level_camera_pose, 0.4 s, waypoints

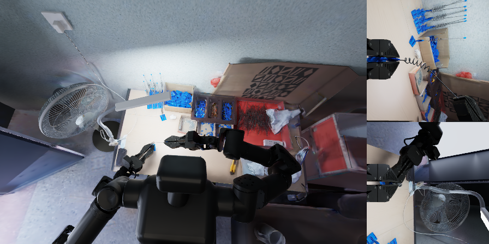R -77 931 218, -88 46 7, 10 2 100, 5. L -180 1069 226, 54 35 76, 82 0 -58, 8. Camera 1157, 1 94 34, 100 -1 0
R481733305412546507510502600005 L455767307554535576582500442008

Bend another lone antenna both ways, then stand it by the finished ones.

R476728305412546508510502600000 L455767306555534577581500442000
